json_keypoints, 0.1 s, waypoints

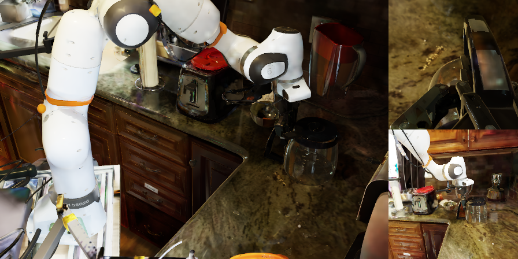R 620 99 100, 10 -7 -99, 60 80 0, 35. Camera 202 -937 902, 10 81 -58, 99 -13 0
{"arm": {"points": [608.1, 107.2, 219.5, 603.3, 77.3, 100.2, 636.1, 120.9, 100.5]}}

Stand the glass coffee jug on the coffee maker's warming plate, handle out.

{"arm": {"points": [606.1, 109.5, 218.4, 610.8, 93.6, 99.1, 622.9, 109.6, 99.2]}}
